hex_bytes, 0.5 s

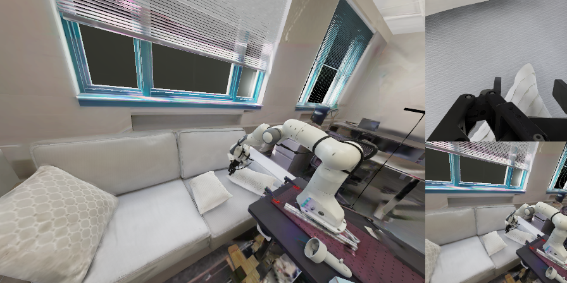R 296 861 1082, -32 94 -10, -1 10 99, 73. Camera 946, 6 44 90, 99 -14 0

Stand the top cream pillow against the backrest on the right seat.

7D58337FB7D37B78114BE
